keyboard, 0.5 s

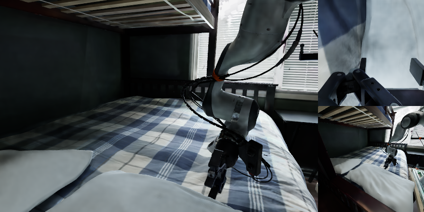R 142 351 487, -51 45 -74, -25 -89 -37, 66. Camera 454, 0 21 98, 100 0 0

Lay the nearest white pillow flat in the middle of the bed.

> a7 s12
